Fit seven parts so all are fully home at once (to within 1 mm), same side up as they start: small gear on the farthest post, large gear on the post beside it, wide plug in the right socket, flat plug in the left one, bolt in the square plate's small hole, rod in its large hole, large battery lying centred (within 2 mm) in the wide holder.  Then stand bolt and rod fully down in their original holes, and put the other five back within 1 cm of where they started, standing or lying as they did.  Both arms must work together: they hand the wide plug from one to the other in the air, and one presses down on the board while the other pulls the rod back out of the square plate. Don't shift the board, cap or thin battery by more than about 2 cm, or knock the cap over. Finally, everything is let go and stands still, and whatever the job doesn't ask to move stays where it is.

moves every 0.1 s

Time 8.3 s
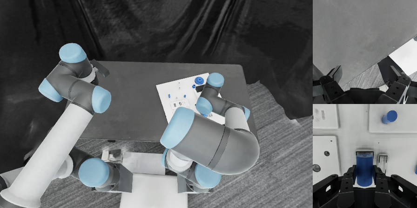C563 R567749362502600492597500525030 L427687358500600501574501433085

R499502501
R499501502
R500501503
R501501502501500500490
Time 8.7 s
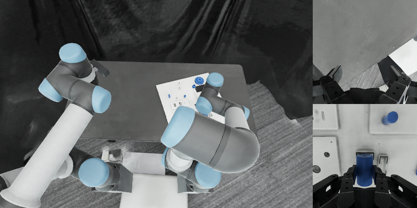C563 R567749363502600492597500525030 L427687358500600501574501433085

R500501501502500500490
R500501500504500501490
R500501499505500501490
R501501499505500501490
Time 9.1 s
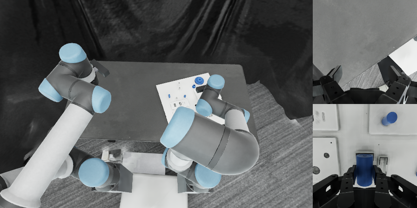C563 R567750363501600496597500525030 L427687358500600501574501433085

R501502498505500501490
R501502499503500501490
R500502499
R500502500
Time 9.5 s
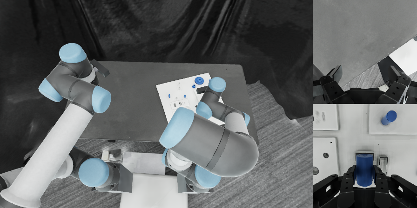C563 R567750363500600500597500525030 L427687358500600501574501433085

R500503500
R500503500
R500503500
R499503499
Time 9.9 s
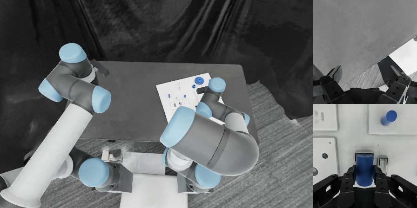C563 R567751363500600500597500525030 L427687358500600501574501433085

R499503499
R499503499
R500504500
R500504499
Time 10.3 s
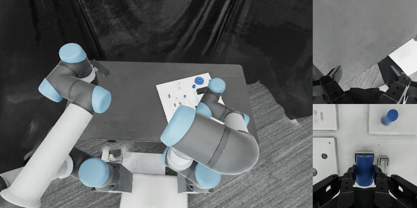C563 R567752363500600500597500525030 L427687358500600501574501433085

R500503499
R499502499
R499502500
R500502500
hold
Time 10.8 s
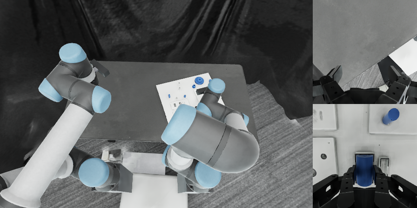C563 R567753363500600500597500525030 L427687358500600501574501433085

hold
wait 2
R500500500500500500514
R500500500500500500514
R500500500500500500514
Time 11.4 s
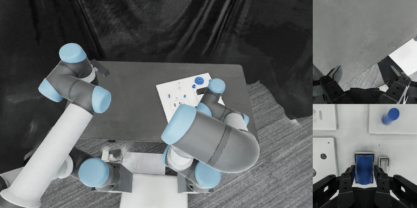C563 R567753363500600500597500525040 L427687358500600501574501433085

R500500500500500500508
R500497500
R500494500
R500489500
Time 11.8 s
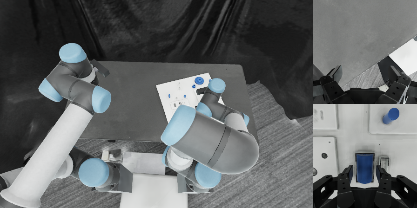C563 R567752362500600499597500525044 L427687358500600501574501433085

R500485501
R500487501
R501492501
R501497501
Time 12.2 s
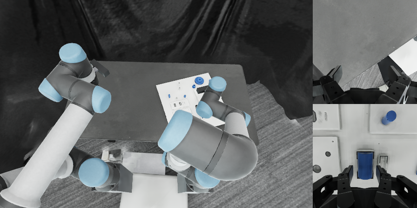C563 R567749362500600499597500525044 L427687358500600501574501433085

R501498502
R501498502
R501498502
hold
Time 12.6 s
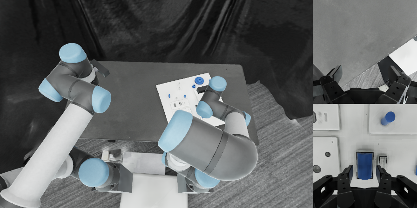C563 R567748362500600499597500525044 L427687358500600501574501433085

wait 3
R504495515
R512488550
R516483581
R513487577
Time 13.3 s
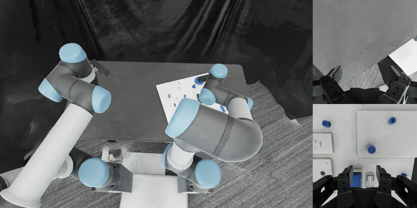C563 R571744381500600500597500525044 L427687358500600501574501433085

R505495541
R501500511
R499502499
hold
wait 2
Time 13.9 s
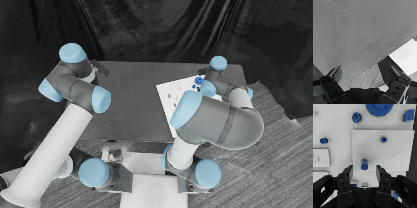C563 R571743388500600500597500525044 L427687358500600501574501433085

R500506500500500500488
R500510500500500500488
R500513500500500500490
R500513499
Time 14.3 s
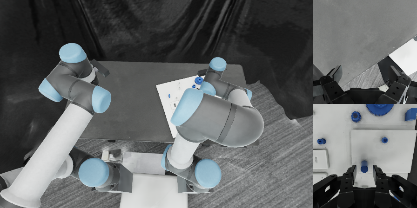C563 R571746388500600500597500525033 L427687358500600501574501433085

R500513499
R499513499
R500509500
R500509499
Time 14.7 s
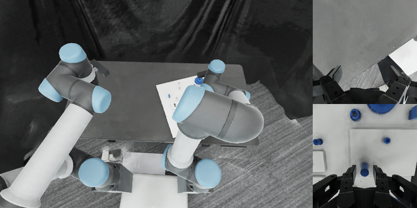C563 R571749388500600500597500525033 L427687358500600501574501433085

R500509499
R500510499
R500506500
R500503499
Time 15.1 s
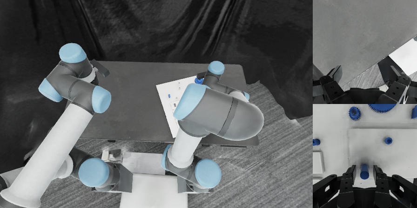C563 R571752388500600500597500525033 L427687358500600501574501433085

hold
hold
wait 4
R500500500500500500467
R500500500500500500467
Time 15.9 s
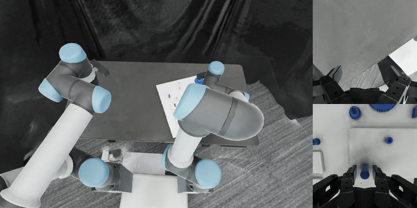C563 R571752388500600500597500525031 L427687358500600501574501433085

R500500500500500500469
R500500500500500500484
R500499501500500500485
R500497501500500500485
R500496501500500500485
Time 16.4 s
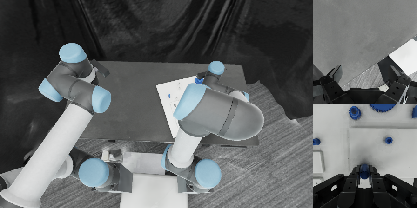C563 R571752388500600500597500525015 L427687358500600501574501433085

R500495502
R501494502
R501492502
R500491501
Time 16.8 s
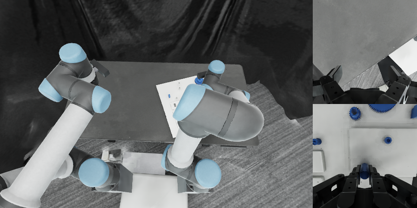C563 R571750388500600499597500525015 L427687358500600501574501433085

R500491502
R500491502
R500491502
R500490501
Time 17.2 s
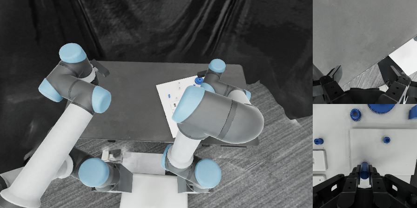C563 R571748388500600499597500525015 L427687358500600501574501433085

R500489502
R500491502
R501494502
R500497501
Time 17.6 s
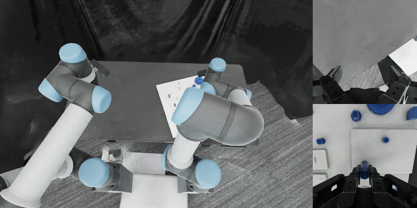C563 R571746388500600499597500525015 L427687358500600501574501433085

R500497502
R500497502
R500497501
hold
hold
